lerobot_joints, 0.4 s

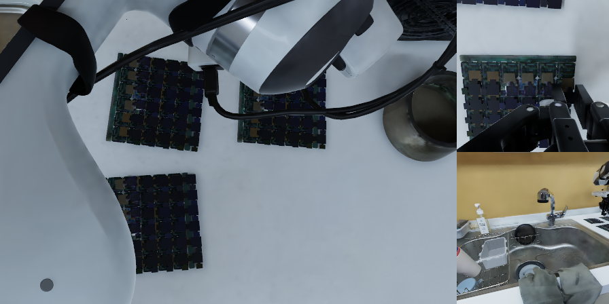R joints -5 68 -50 -46 47 102 54, 723 -346 33, 3 -1 -100, 100 -7 3, 15. Camera 453 -208 699, 23 -13 -97, -3 -99 12
{"j1.pos": -5.1, "j2.pos": 68.1, "j3.pos": -49.5, "j4.pos": -46.3, "j5.pos": 46.7, "j6.pos": 102.5, "j7.pos": 54.2, "grip.pos": 17}

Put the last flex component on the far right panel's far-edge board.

{"j1.pos": -5.3, "j2.pos": 68.3, "j3.pos": -49.4, "j4.pos": -45.9, "j5.pos": 46.4, "j6.pos": 102.5, "j7.pos": 54.4, "grip.pos": 2}
